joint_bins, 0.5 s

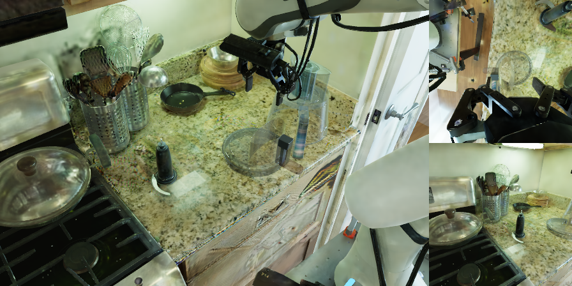R joints -16 -27 12 -143 6 117 70, 400 -23 274, 0 0 -100, 98 20 0, 88. Camera -137 531 797, 60 -45 -66, -60 -80 0

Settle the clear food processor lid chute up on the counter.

128 127 128 127 128 128 128 254
